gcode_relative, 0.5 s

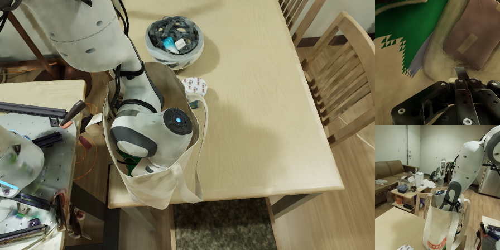R 367 -69 29, -30 -15 -94, 94 10 -32, 0. Camera 479 -295 852, 2 47 -88, 100 -6 -1

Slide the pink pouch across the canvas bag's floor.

G91 G1 X7.3 Y9.6 Z-0.4 A2.7 B-1.0 C4.5 S0.0
